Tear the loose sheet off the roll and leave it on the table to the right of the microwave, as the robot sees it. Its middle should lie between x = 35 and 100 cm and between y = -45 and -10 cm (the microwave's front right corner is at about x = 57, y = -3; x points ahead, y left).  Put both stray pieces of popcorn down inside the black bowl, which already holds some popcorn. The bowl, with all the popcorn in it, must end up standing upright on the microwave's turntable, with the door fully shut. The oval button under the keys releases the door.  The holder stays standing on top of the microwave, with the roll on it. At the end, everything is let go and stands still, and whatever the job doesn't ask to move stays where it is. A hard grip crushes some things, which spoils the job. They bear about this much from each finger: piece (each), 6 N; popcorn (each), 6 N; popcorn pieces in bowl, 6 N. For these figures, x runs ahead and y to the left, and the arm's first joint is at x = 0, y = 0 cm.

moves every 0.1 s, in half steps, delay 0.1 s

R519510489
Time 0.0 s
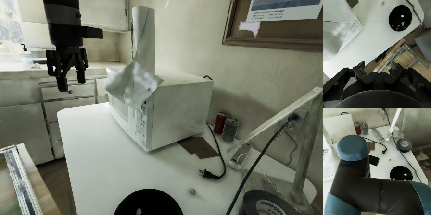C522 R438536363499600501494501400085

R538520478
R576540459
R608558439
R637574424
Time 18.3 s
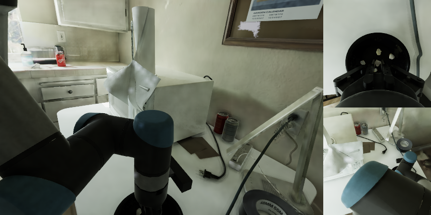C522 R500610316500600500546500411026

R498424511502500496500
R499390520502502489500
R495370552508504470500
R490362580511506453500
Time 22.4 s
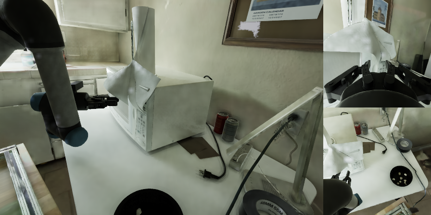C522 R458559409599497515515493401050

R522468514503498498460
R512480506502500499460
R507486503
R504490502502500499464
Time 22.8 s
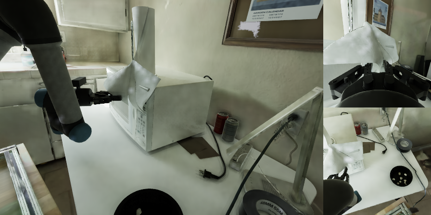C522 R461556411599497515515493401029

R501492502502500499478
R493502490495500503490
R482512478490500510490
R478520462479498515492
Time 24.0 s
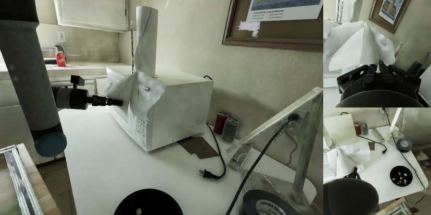C522 R468556388597514522526458413008

R615492351449482504492
R621494352452484504492
R626496353453484503492
R635504364453486506492
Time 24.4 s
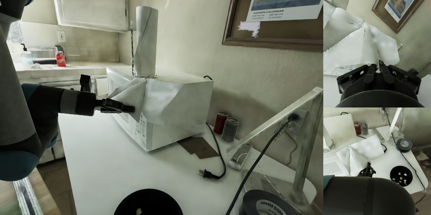C522 R483555371595520525532441426008

R643512376454486508492
R651526402455490512492
R659536423454492515492
R663548450455496517492
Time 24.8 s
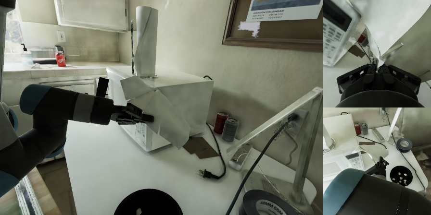C522 R501556357592528525538430440008

R665556470457498518492
R658560485459498519492
R650564495461500520492
R623556502468500517492
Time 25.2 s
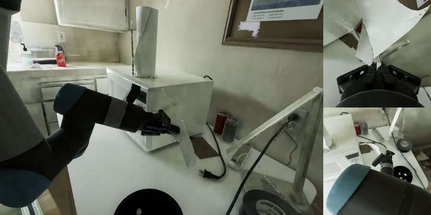C522 R518561353590537521543424452008

R600550503474500516492
R565536506482500510493
R539526504489500508493
R521518505493500505492
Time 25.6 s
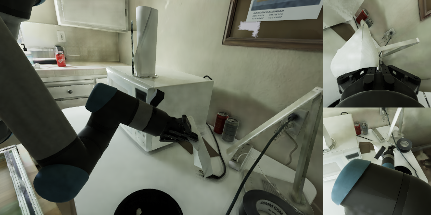C522 R531566353588545516547421460008

R508514504
R503512505
R501512504
R501510504
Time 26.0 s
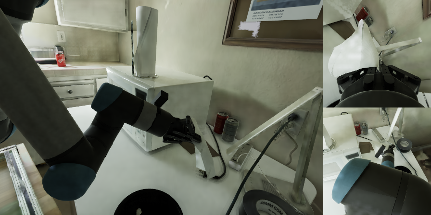C522 R533567353588546515548421462008

R500508503
R498504501
hold
hold
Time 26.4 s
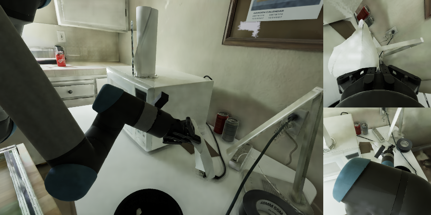C522 R533569354587547515549421462008

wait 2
R501520502498498504492
R505544504496498508492
R510578508492498513492
R514606510491498519492
R518622512489498520492
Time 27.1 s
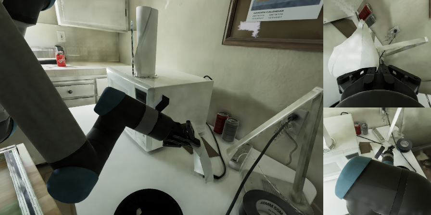C522 R533573354586549515551422464008

R518632512489496522492
R517624510491498519492
R514616510492498513492
R510598508496498508492
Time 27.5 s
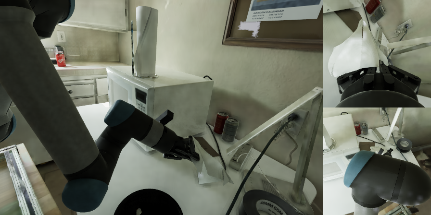C522 R535588355581557513558425467008

R509584506
R506560505498500501540
R505538504500500500540
R504522502500500500540
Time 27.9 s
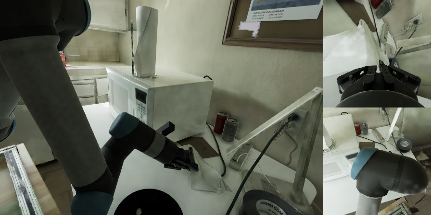C522 R536599356580559513560426469008

R503510500500500500540
R487486499500500500529
R472464495500500500515
R447432491
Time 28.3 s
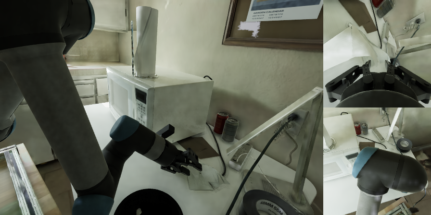C522 R536600356579559513560426469048

R428406487
R408400494508500504500
R392402500515502507500
R378436522533502516500
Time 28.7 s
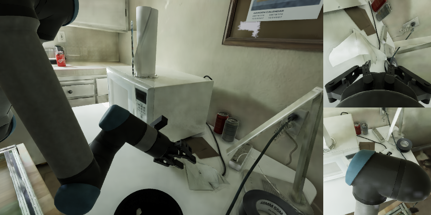C522 R527589355579560514561427468048

R369468543550504523500
R352500567571506536460
R337524585586508542460
R333534593594508547460
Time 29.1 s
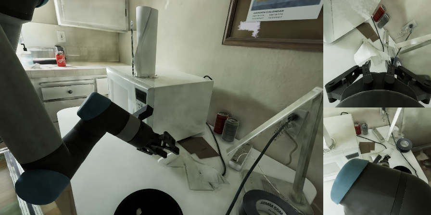C522 R510586361573563527567443453048

R334540597597508547490
R349536588589508543466
R367532578579508540480
R394524562562506532492
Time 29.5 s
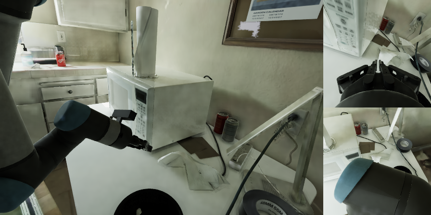C522 R491592373562561549573478435008

R418518547549504524493
R446512531531502517500
R467506516520502511500
R483504507511502505500
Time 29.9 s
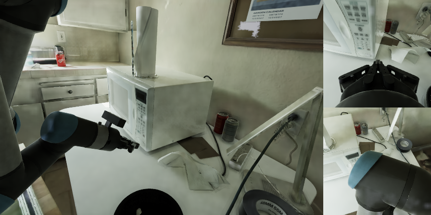C522 R482594378557557560573498432001

R491502501505502504499
hold
hold
hold
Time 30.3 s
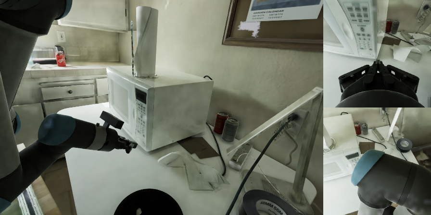C522 R481594379556556561573500432001

hold
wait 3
R497512517
R492524535
R485548566
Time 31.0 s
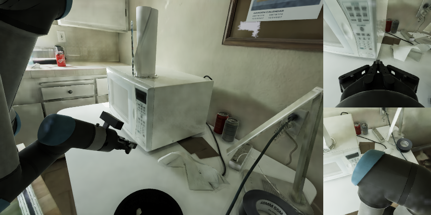C522 R481594379556556560573501431001

R478568594
R482572603
R487572607
R507554593
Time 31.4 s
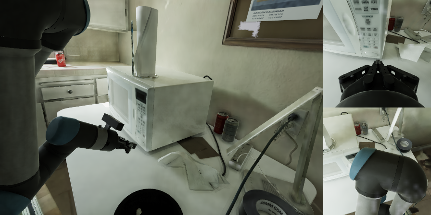C522 R479602390556557560573501431001

R525536580
R534520562
R536510548
R527506532
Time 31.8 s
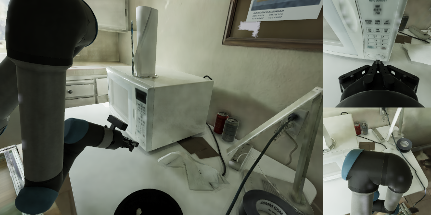C522 R481606398557556560573501431001

R519504521
R511504512
R506502508
R489496488
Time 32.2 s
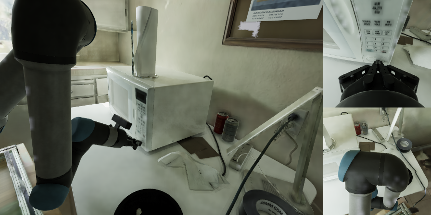C522 R484607400557556560573501431001

R475490471
R462464446498492501499
R457440425496488501499
R463412419494480502499
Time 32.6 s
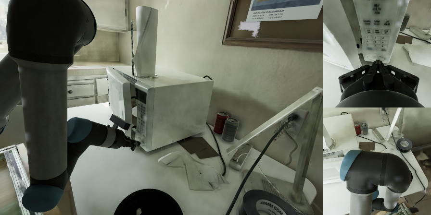C522 R481605396555557561574501432001

R470394419491474504499
R477380433490474507499
R482374447489476508499
R484362463485482510499
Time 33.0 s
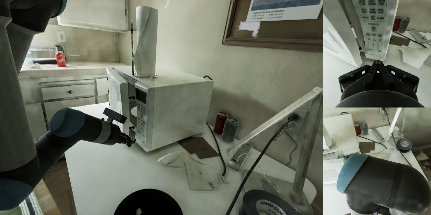C522 R478592387547561564580501440001

R486354476484486511499
R488336489478490513499
R488320501474492516499
R488304511471494518499
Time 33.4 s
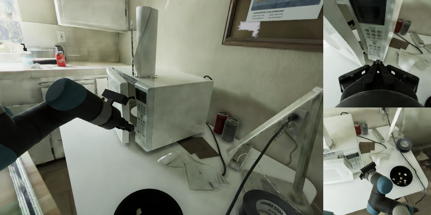C522 R477577385541567562583501444001

R487294519468496517499
R480296538468498517499
R477304555468498517499
R472336586471498518499
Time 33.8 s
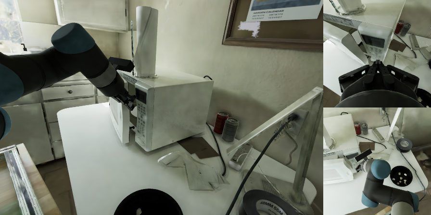C522 R476551388533578552584501445001

R468366611474500516499
R465402627478500513499
R463432636481500511499
R469456619486500508499
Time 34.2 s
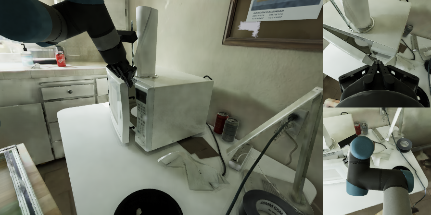C522 R472536400528586544584501445001

R475472603489500505499
R483484570492500503499
R490490546
R496496525
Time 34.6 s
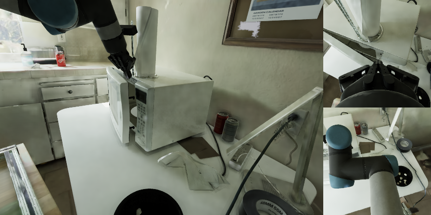C522 R470533411526588540584500445001

R498498514
R500500507
R501500504
hold
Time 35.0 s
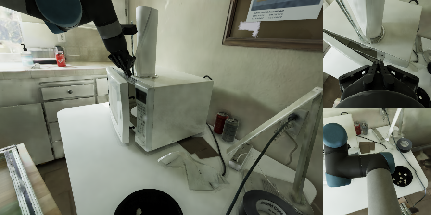C522 R469533413526588539584500445001

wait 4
R505520507
R510540515
R516560523
R519576531
R510570525
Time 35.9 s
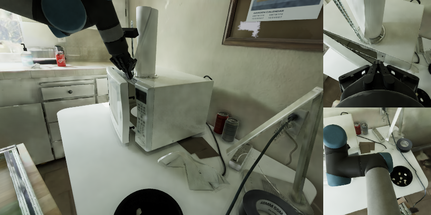C522 R471537415526588539584500445001

R500560517
R476542500
R455528485
R428518470498498504499
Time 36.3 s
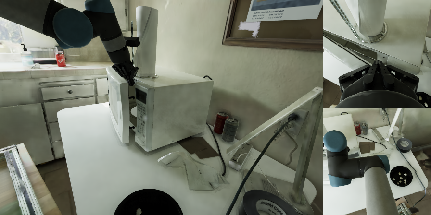C522 R471543417526588539584500445001

R405508459495498503499
R376504452492500506499
R354502448490500507499
R331502450487500509499
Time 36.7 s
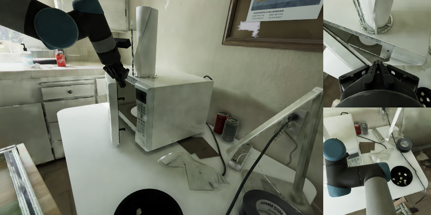C522 R459544413524590537584500446001

R313502453485500510499
R300502462484500511499
R293502469484500511499
R292502482482500513499
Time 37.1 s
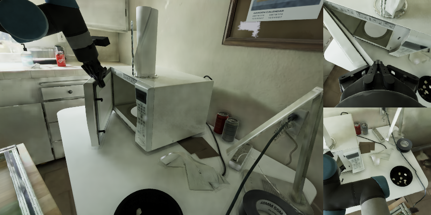C522 R436544408520593532584500446001

R292504492481500511499
R301504505482500510499
R307502513482500510499
R322502522484500509499
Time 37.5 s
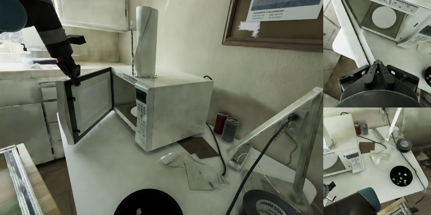C522 R412545408516596525584500446001

R335500530487500509499
R355498533489500508499
R369500536489500508499
R389500536490500507499
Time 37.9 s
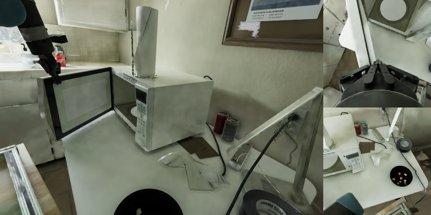C522 R395545411513597520584500446001

R402500534492500506499
R418500533492500503499
R430500529494500502499
R442500526
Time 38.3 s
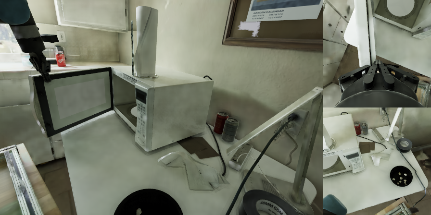C522 R383545416510598517584500446001

R450500523497500502499
R465500517
R476500512
R486500505
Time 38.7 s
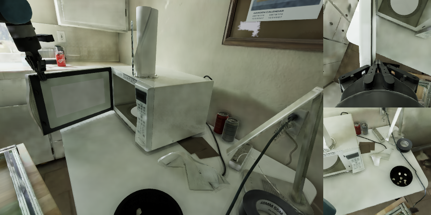C522 R376545419510598515584500446001

R492500503
R496500501
hold
hold
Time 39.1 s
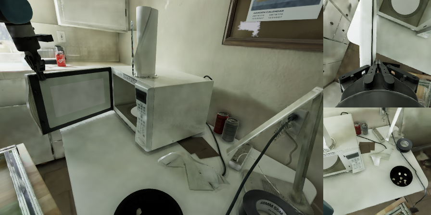C522 R375545419509598515584500446001

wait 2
R520504491500504500499
R541506481502508499499
R584512463503516498499
R620516448504524495499
R653522432505530494499
R675526422506534491499
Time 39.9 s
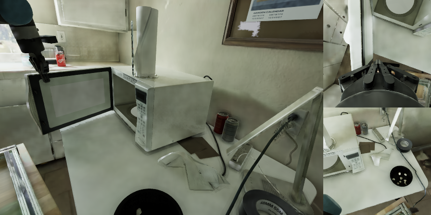C522 R383546416511598515581500441001

R687532411507536485499
R691536400506538481499
R690542391506540474540
R687546384505540469540
